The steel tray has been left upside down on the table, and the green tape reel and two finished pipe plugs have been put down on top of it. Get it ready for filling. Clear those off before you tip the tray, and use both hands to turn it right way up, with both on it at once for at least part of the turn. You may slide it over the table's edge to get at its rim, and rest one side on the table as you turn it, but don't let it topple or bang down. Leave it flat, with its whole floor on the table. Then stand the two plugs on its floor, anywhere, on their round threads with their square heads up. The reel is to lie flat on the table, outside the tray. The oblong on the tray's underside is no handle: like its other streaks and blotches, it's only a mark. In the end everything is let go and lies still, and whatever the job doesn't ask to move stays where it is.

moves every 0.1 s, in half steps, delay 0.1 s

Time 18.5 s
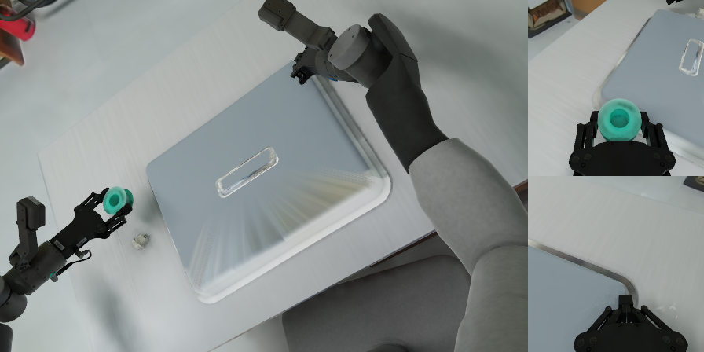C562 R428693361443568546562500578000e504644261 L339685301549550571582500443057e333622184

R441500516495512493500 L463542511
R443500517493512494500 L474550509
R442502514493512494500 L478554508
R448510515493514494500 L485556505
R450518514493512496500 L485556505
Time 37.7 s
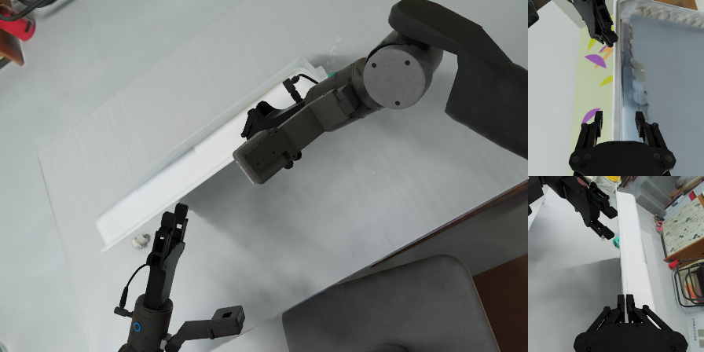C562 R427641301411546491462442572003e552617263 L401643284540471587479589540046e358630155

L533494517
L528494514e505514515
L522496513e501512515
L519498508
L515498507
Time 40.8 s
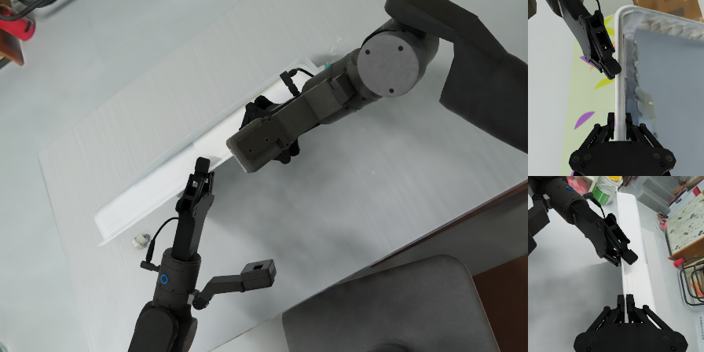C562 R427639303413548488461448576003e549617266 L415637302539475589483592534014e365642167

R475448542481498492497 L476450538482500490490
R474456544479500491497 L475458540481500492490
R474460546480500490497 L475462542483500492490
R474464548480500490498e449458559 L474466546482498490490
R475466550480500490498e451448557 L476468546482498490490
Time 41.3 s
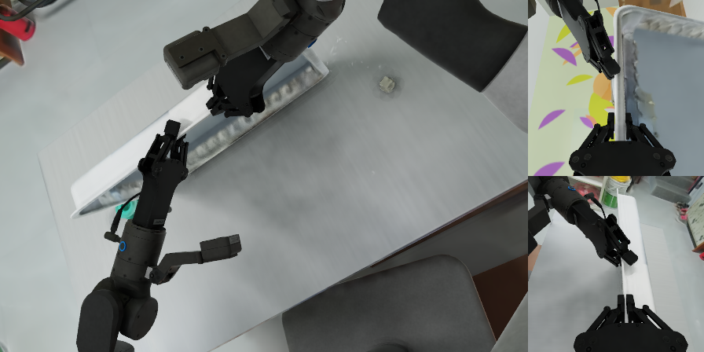C562 R421628314418553477456468584003e535615281 L409628313537489592493599514014e363644174

R485478532489500494497 L484476527491500496490e487504534
R484484527491500496497 L484482525493500496490e485502532
R483488531485500493497 L484488529487500495490
R483484533485500493497e469452532 L483484531489500496490
R490488520493500496498e491452523 L490486518
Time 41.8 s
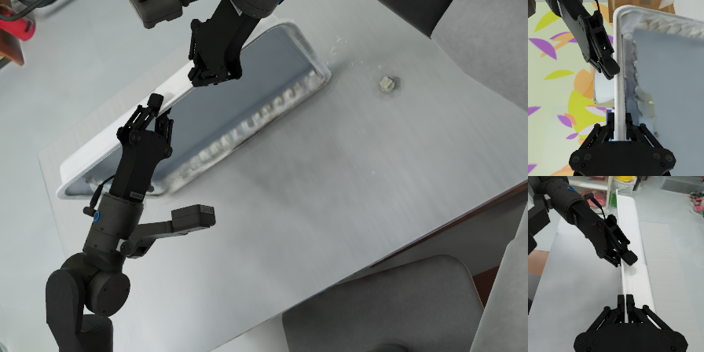C562 R417624322422555470454483587003e525607290 L405625321536500593499600500014e361646183

R492492517497500495497 L491490514497500497490
R492496517493500494497 L493494515493500496490
R490494518493500496497 L491492514495500497490
R493496515e489468512 L491492512497500497490
R495496513497502497498e496462511 L494492511497500497490
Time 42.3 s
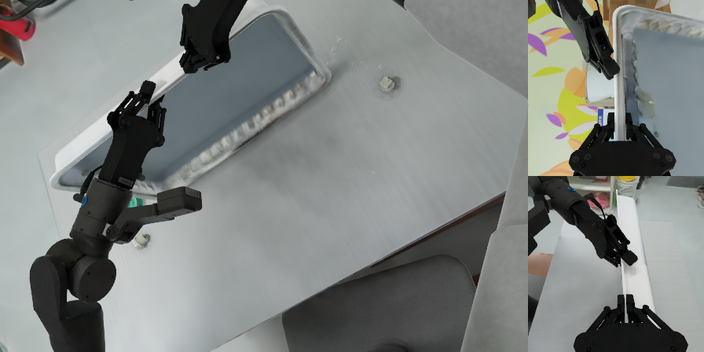C562 R414623326424555466454490588003e520600294 L402624325536504593503600494014e361646188

R497496514495500495497 L496492509497500497490
R495496513 L494494511496500499490
R493496513497500497497 L494494511496500499490
R496496509e494472507 L496492507
R499496504e503476505 L498494502
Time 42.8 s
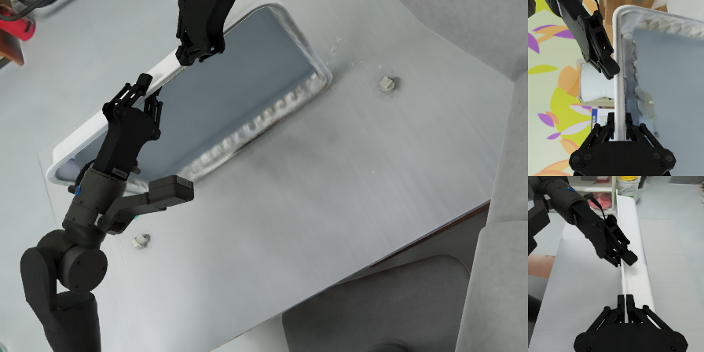C562 R413622328425555464454495588003e517595296 L401624328536508593504599490014e361647192

L500494500
L500496498
L500496498
L500496500
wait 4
R500500502500502500534
R500500502500502500534
R498502498500500500525
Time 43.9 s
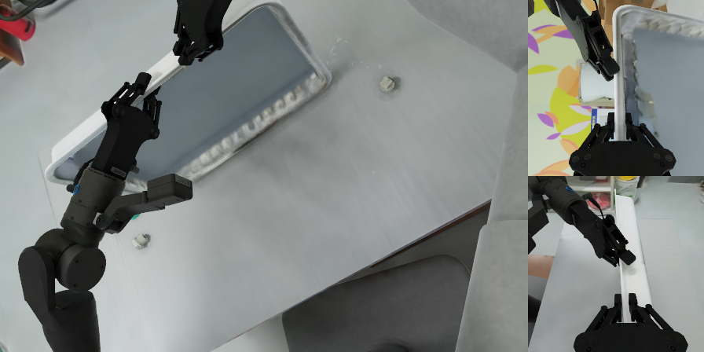C562 R413622329425556465454494589020e518592296 L401624328536508593504599490014e361647192

R499504496498498500506
R498504498
R498504498
hold
R514476503
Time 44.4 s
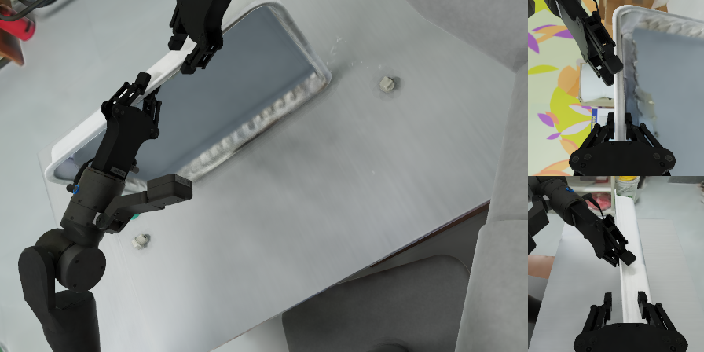C562 R413622329425556464454495589035e518592296 L401623328536508593504599490014e361647192

R530452511
R533440517
R537452508 L494500511485500493490
R543468499 L489500522472500486490
R546474494 L486498530469500483490
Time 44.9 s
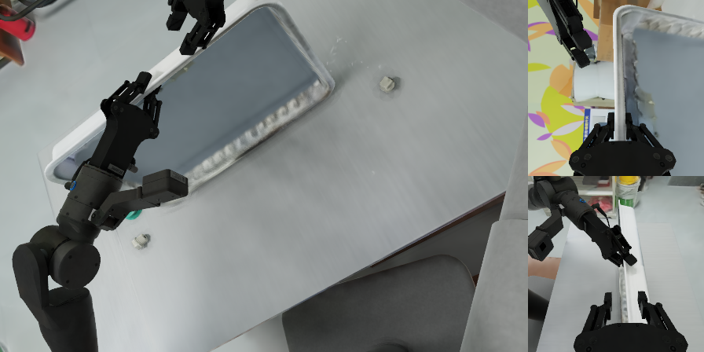C562 R420611330425555464454495589035e522586296 L401625329537514592508598482014e360647195

R545474489 L486504530469500483490
R539504498503512497514 L482514535467498483490
R532536505504522493514 L479520541467498483490
R528552504502526492509 L479526542469500483490
R526554503502526492500 L479532541471500484490
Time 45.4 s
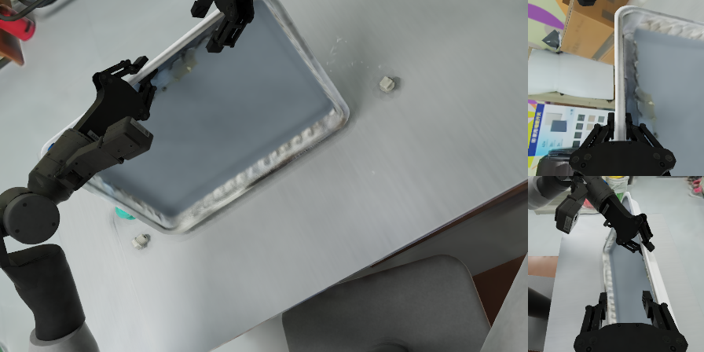C562 R429612330423558473464495593048e534582291 L396629337540535585523586454014e360645211

R528554504500526492500 L480538539471500484490
R528552504500526492500 L482542535472500486490
R526552503500526492500 L482540537476500489490e481474543
R526552502500524492500 L484540537480500490490e477470540
R526552502498524491500 L482544537479500491490
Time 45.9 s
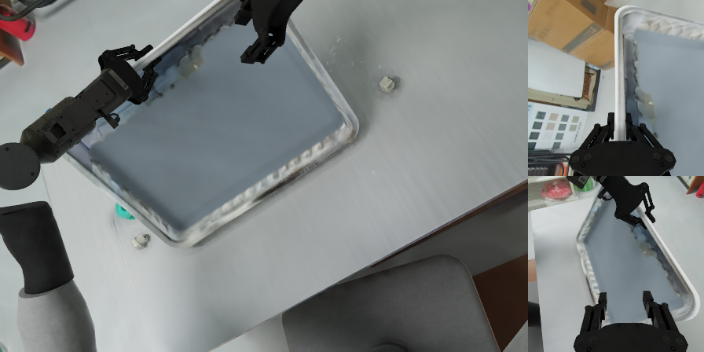C562 R436625333423563494488495599049e545585283 L391638347546548575533569436014e359640224

R528552504498526491500 L482548535479500491490
R526552503498526491500 L490548529480502490490
R526552503498526491500 L493550523480502490490e491474533
R526552503497526493500 L500558508478502489490e487478522
R528550504497526493500 L501564496477502491490
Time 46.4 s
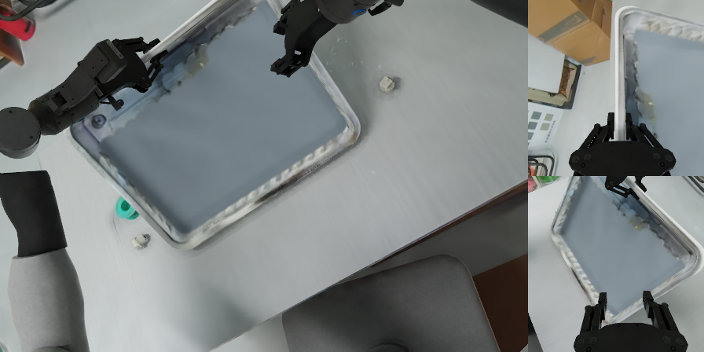C562 R443638335428569511512496599049e552588277 L388649355550555567539555426014e357635233

R527550506495526493500 L505570487475502491490
R525550505495526493500 L512574482474502488490
R525550505497526493500 L515576479474502488490
R526550503497526493500 L513572478475502491490e491488506
R528550504495526493500 L513570476479502493490e487490501
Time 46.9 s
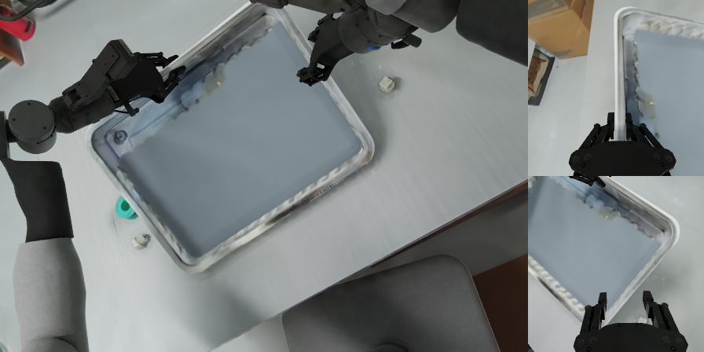C562 R449651337437573526536497593049e555592273 L389663353556561556543536417014e358633236

R527550506493526492500 L505570475482502496490
R527550506493526492500 L510572471485502495490
R525550505495526495500e500530492 L515572468485502495490
R522550503495526495500e497532493 L517572467485502495490
R522552503493526494500 L517568467487502495490e497502495
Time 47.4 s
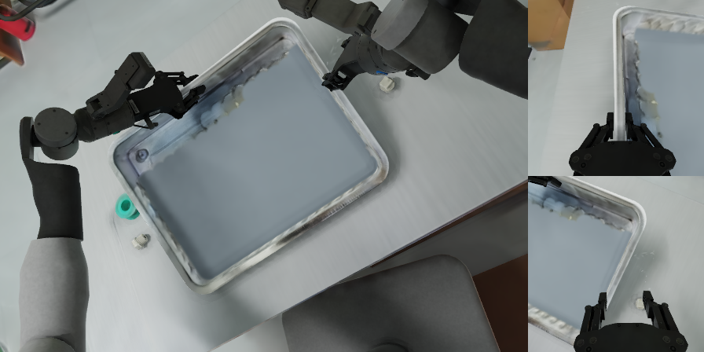C562 R457664339450578537558498581049e555596271 L390677349559564549545524414016e358633236

R522550505493526494500 L517564467487504495490e495500495
R525550507495526495500 L511562468486504497490
R525550507495526497500 L510554471488502497490
R525552507493528496500 L514550470490502498490
R527550510493528496500 L514546472490502498490
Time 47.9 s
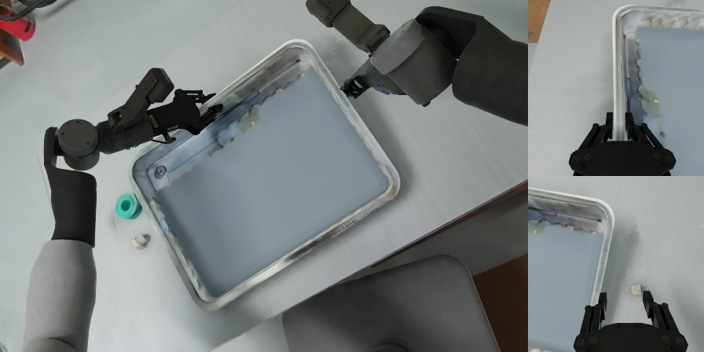C562 R463677340464583543576499565049e554602271 L393689344562565544546515412018e358633236

R523546507495524497500 L511540478490502498490
R515530505497516497500 L508530483494502499490
R511524504496512499500 L506524489494504499490e495492505
R513522507496512499500 L504522491494504499490e494490509
R513524505496512499500e493522496 L498520491
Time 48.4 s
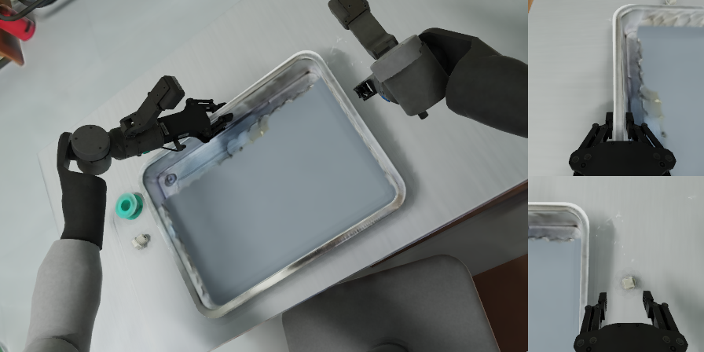C562 R468686342473585545586500551049e552606271 L395695341564566541546510412018e359634236

R509518506498510500500e493522494 L497518493
R507516504498508500500 L502518492
R505510503498506500500 L502514492496500499490
R502504502 L502516492
L501518494
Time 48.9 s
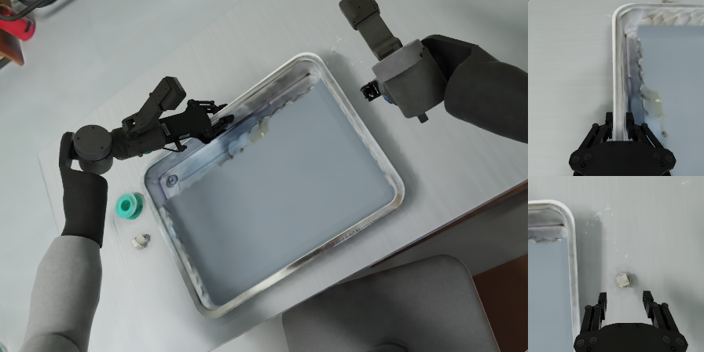C562 R470690342477586545589500545049e550609271 L394697342564566540546509412019e359633238

L503520495496502499490
L503520495
L501514494
L501510494496502499530e494492507
L502508492496502499530e493492505
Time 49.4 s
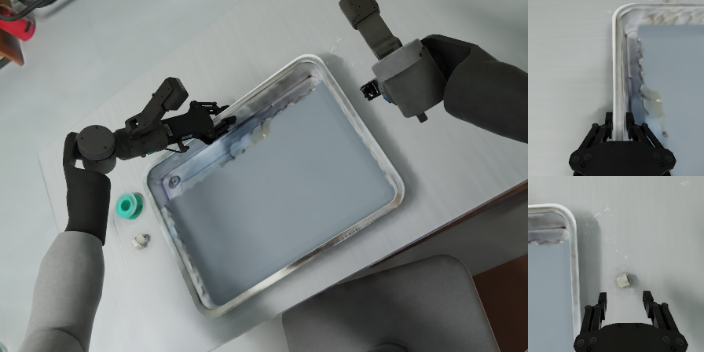C562 R470690342477586545589500545049e550609271 L394699342564566539546508412021e360632240

L498510491498502502525
L498512489498502502507
L501510488
L502508490
L501506494
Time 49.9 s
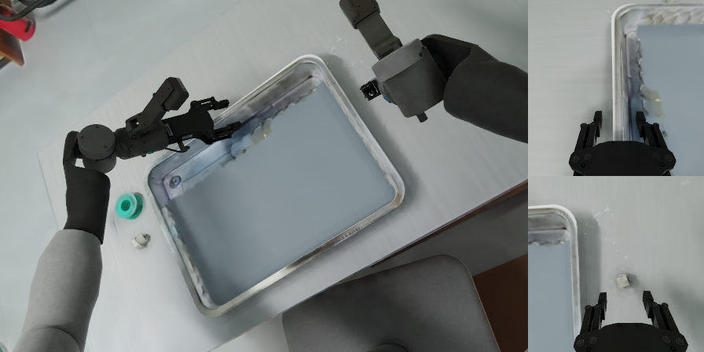C562 R470690342477586545589500545049e550609271 L394700342564566538545508411048e360631240

hold
hold
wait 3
L500470500
L500440500
L500440502
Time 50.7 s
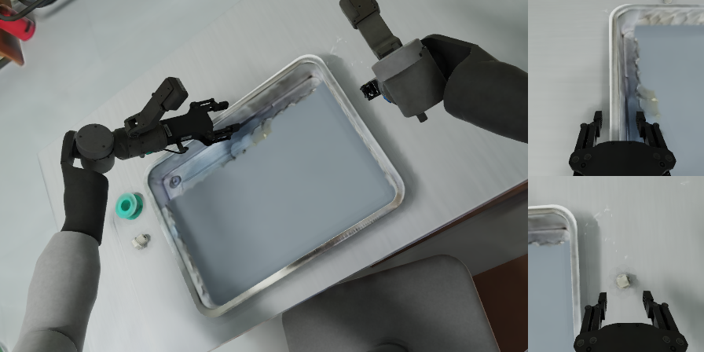C562 R470690342477586545589500545049e550609271 L394697341564567537545506411048e358631238

L486458489
L473466472500498498500
L457478460501496496500
L451492451501494496500e451498441
L446500448501494496500e452496437
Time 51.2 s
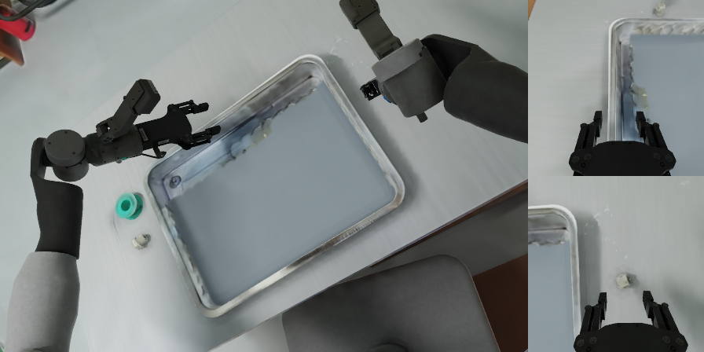C562 R470690342477586545589500545049e550609271 L388687335565565539547506412048e350632230

L463504461
L469500465500496498500
L460496457503496495500
L446502448503494497500
L465502464
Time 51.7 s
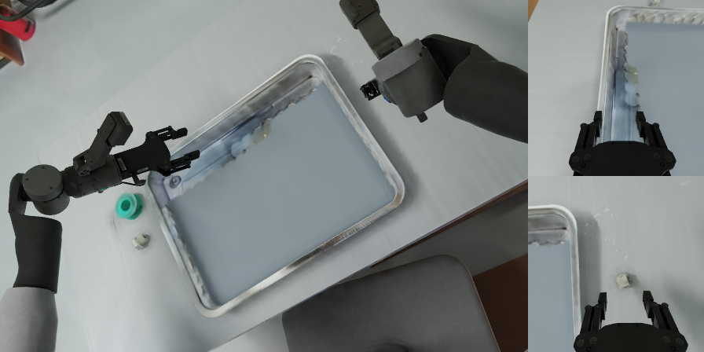C562 R470690342477586545589500545049e550609271 L377687324566562542551505414048e342631218

L466500466500496498500e473482466
L458496458501496494500e468478456
L444506445500496498500
L467504464
L467502464500496498500
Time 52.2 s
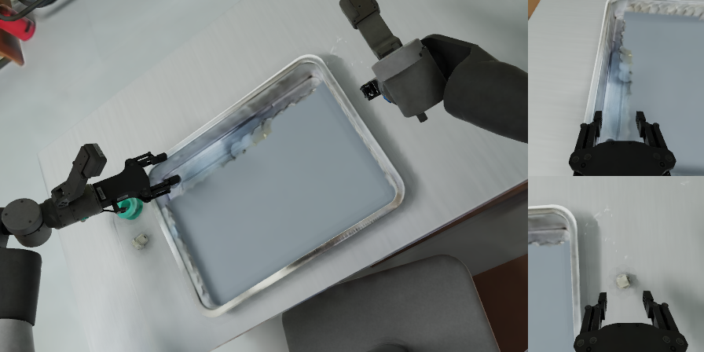C562 R470690342477586545589500545049e550609271 L367687313566560545554504416048e336627207

L458496456503494495500
L444502447501494496500
L465502464
L464502466500496498500e482476472
L458498456503496497500e481470465
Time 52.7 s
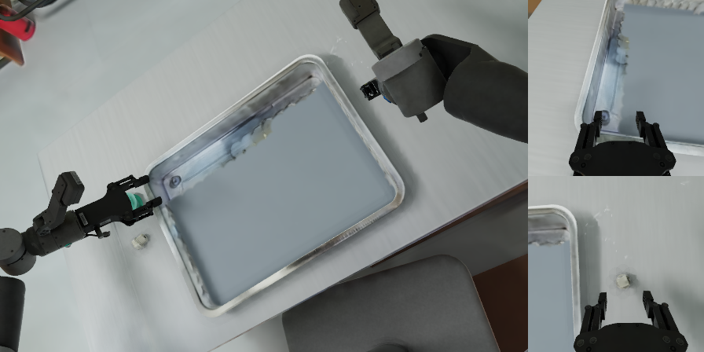C562 R470690342477586545589500545049e550609271 L357687304566557548557503418048e333624198

L445506443500494498500
L465506462
L463504463500496498500
L456498456503496497500
L444504447500494498500
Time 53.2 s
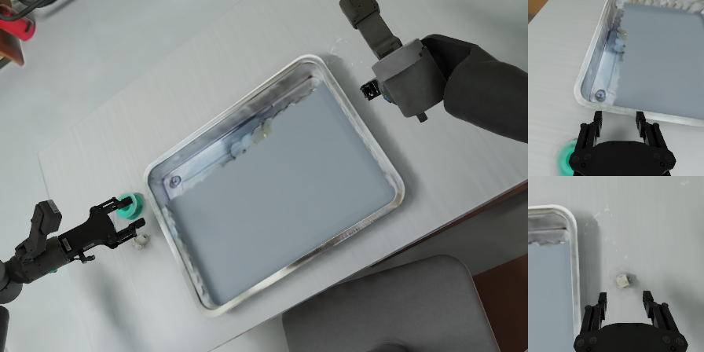C562 R470690342477586545589500545049e550609271 L347687293566554552560502420048e329618191

L465504464
L468504469500496498500e490478490
L464500466501496496500e490476490
L471508471
L480510477500498500500
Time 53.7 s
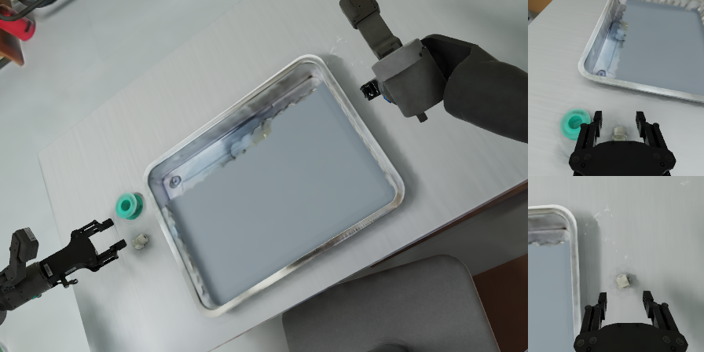C562 R470690342477586545589500545049e550609271 L338687284566552554563501423048e327614186

L478510477502498498500
L474510476
L484504486500498498500
L490508492
L491514494e496498507
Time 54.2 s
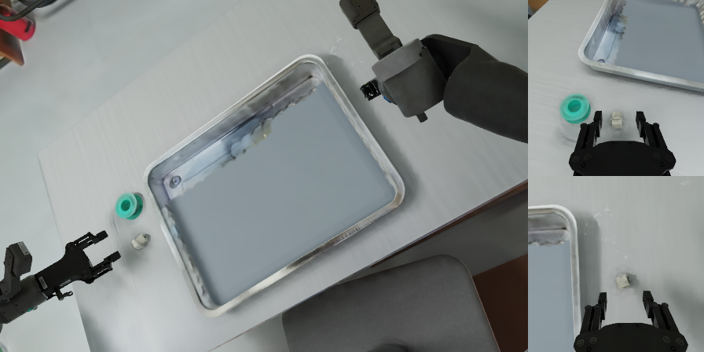C562 R470690342477586545589500545049e550609271 L333689279566551555564500423048e327613186

L493514494502498498500e496496507
L493512492
L493510494
L495508497
L497508497500498500500
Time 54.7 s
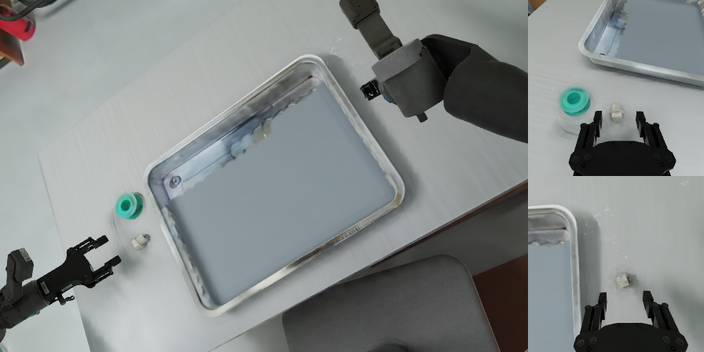C562 R470690342477586545589500545049e550609271 L331692277566550556565500424048e327614187

L497508497
L499506496
L500504498
hold
hold
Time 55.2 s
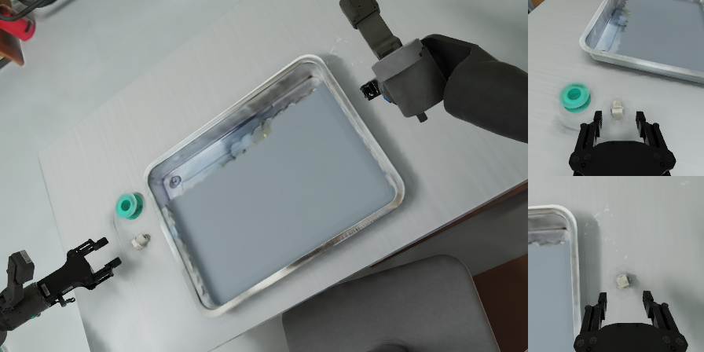C562 R470690342477586545589500545049e550610271 L330693276565550557566500425048e328615188

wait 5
R496528507 L512522511500504498500
R492558517 L524542521500510498500
R493570513 L530546531500510498500
R496558509 L520536529
R496550509 L517532524
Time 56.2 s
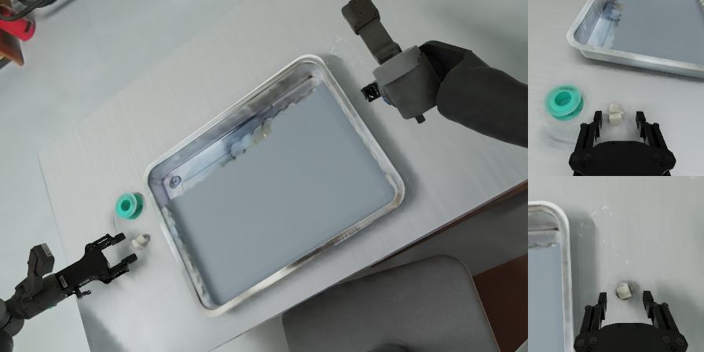C562 R468699346477586545589501545049e546614273 L335701280569550553561500421048e331622195

R496540507 L513526515
R499532504 L510520512e502502521
R500516502500500498460 L503510507502500500461e497496514
R500506498500500498460 L500506498500502502461
R500502498500500500472 L498500500500500500474
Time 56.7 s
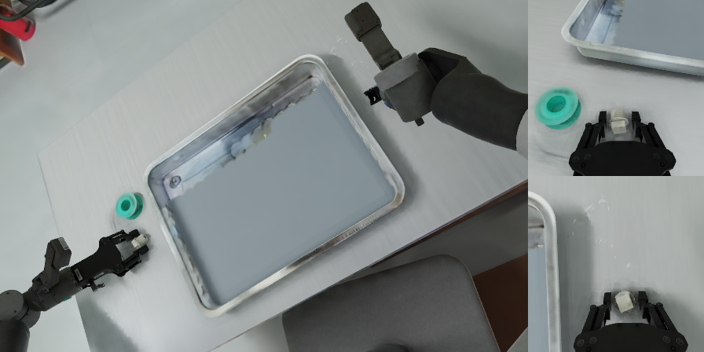C562 R468707347478586545590500544030e542617274 L338706283569549553561500420029e333625201

R500502498500500500487 L498498502500500500488
R500500498500500500487 L500498502500498500488
R500500498498500500487 L500500500500498500488
R500458498 L498458498
R500414498 L498412500
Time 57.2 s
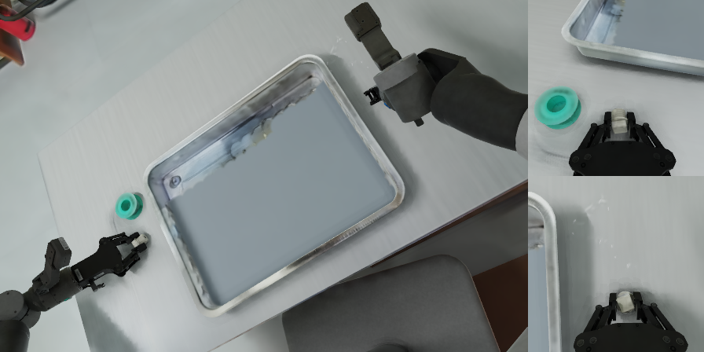C562 R468706346478587544590500544023e543616274 L338705283569549553561500421022e332623199

R496386509e527480489 L498392500
R496386509e522484490 L505396497
R497432505 L503438497
R499474506 L502480498
R500496500 L504502499
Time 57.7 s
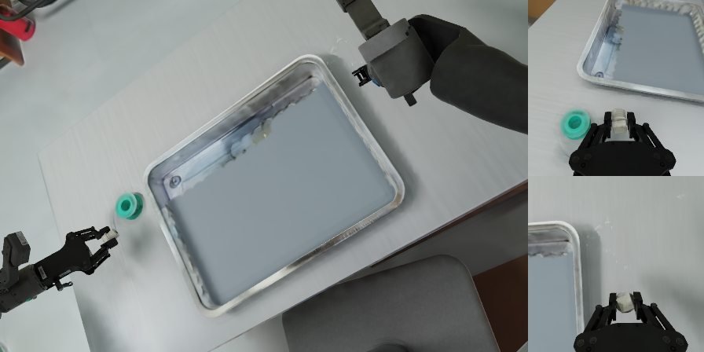C562 R468686347478587545590500544023e547612272 L337685283569549553561500421022e325609189

hold
hold
hold
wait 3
R478498495 L513500507491508512490
R458498487 L527502516483516523490
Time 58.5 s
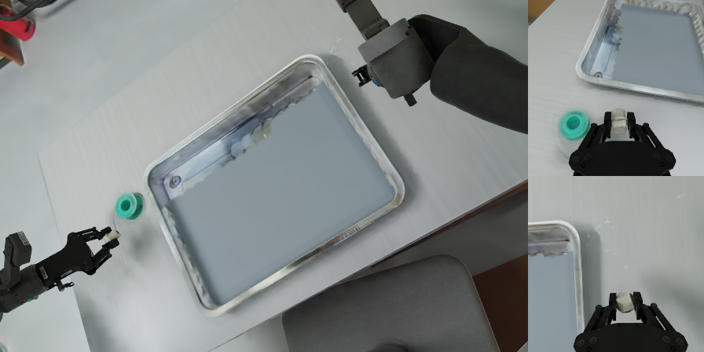C562 R468686347478587545590500544023e547613273 L338685283568552552560500420022e325609189

R441498479 L535492526484518525490
R443500480 L538492524486518526490
R445502478 L538492524486518526490
R445502478 L538492524486518528490
R445504478 L542492525488518528490
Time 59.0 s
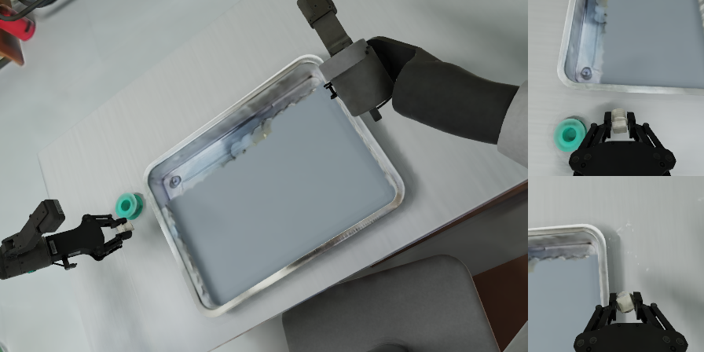C562 R455685343478587545590500544023e540617275 L346686287559575531548499412022e323607194

R443504478 L542492525490518527490
R445506478e461530502 L542494525490520527490
R447508480e461532502 L542494525490520529490
R449518479 L544494526490518529490e504496560
R453524482 L544494526490518529490e505490564
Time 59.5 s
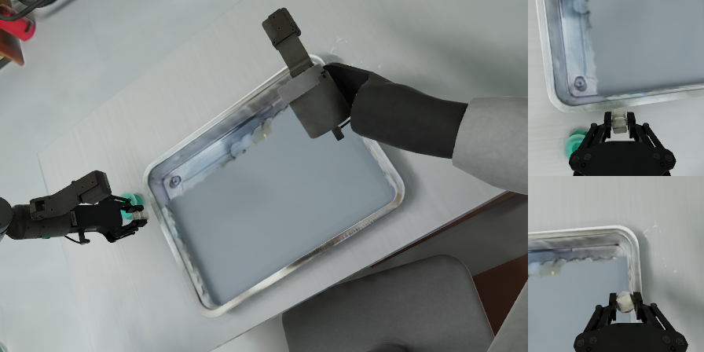C562 R442685338478586545590500544023e531623277 L354687292539591514534500406022e325609204

R459536481 L538498522491520531490
R465544484 L540500525494520529490
R472550486 L540506523494518529490
R476554487 L538510522494518529490e519482574
R480556488 L537516518495520532490e521476576
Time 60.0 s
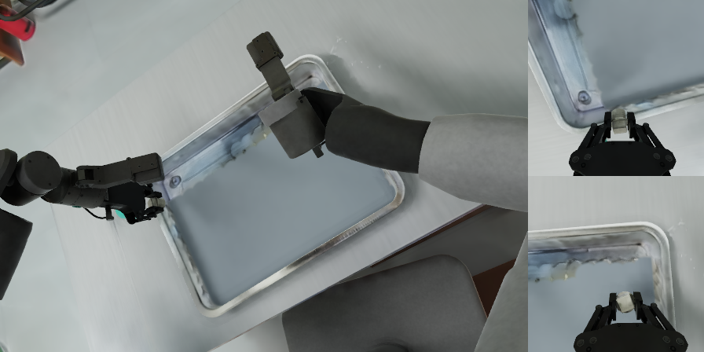C562 R433694335478586545590500544023e523628277 L363688297513599502519499402022e329609221

R482558488 L525520518497520534490
R490548490 L524528513495518532490
R498538491e491518486 L520534510497518532490
R499522496e496512489 L517536508497518532490e539480566
R497510493 L515538505497518532490e545476569
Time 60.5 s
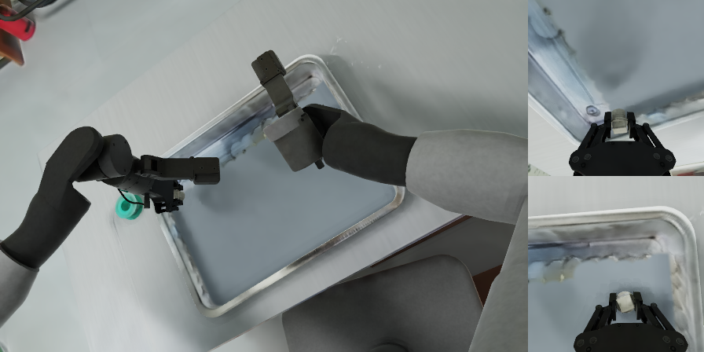C562 R431704334478586545590500544023e519631276 L369695301484599500503500400022e336607237

R497502497 L506536511500516529490
R497502497 L508542510501512523490
R497502497 L505538505499506512490
R497502497 L505534497e520494521
R498502498500498500524 L498518498500498500525e507486514
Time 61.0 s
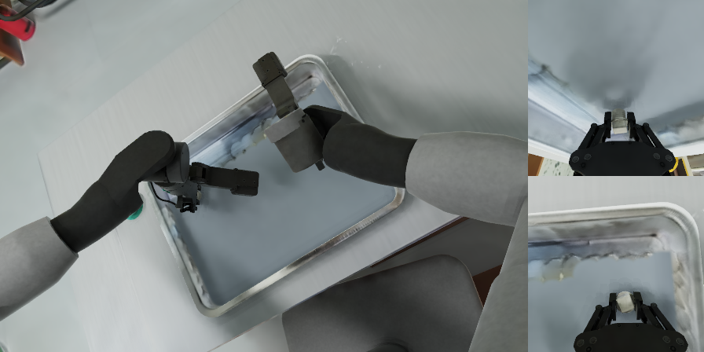C562 R430705334478587545590500544023e519632275 L372705302467594502493499400022e346607248

R498502500500498500524 L493502505502500502525
R500502500500500500518 L495498503500500500518
L498500500
hold
hold
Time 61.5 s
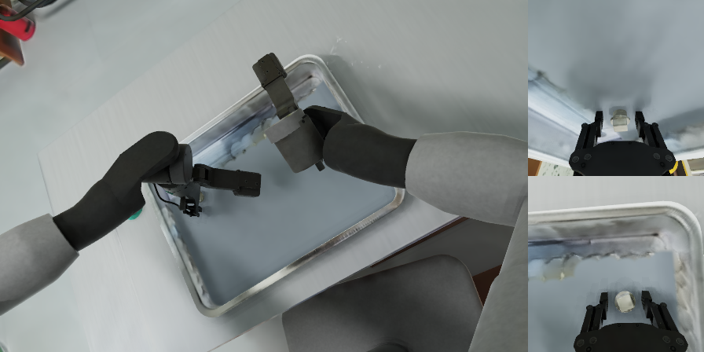C562 R430705334478587545589500545045e519631275 L372706302466594502493500400045e346604250

hold
R503456497 L502454500
R506410491 L504410501
R504384491503500503526 L513388507502502500527
R505386485503498503526e518492500 L518386504502502500527e491408514
R504434491502498500516e509500496 L512432503502500500517e497434512
R500478498 L498474510
